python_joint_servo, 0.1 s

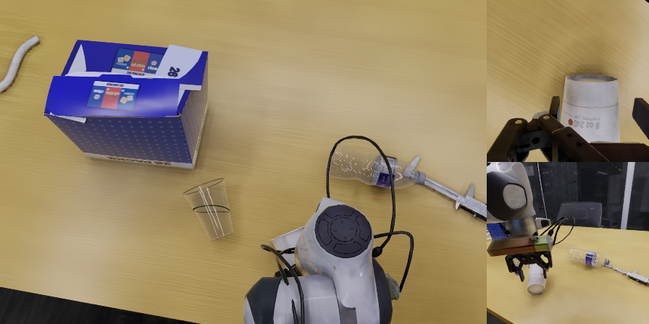R joints 13 -15 6 -159 1 143 -17, 353 119 66, -3 -2 -100, -58 82 0, 76. Camera 219 216 989, 33 7 -94, 21 -98 0
arm.servo_j([0.219, -0.260, 0.112, -2.767, 0.013, 2.490, -0.297])
arm.gripper.move(0.076)

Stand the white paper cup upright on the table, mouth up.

arm.servo_j([0.212, -0.207, 0.109, -2.766, 0.005, 2.537, -0.304])
arm.gripper.move(0.075)
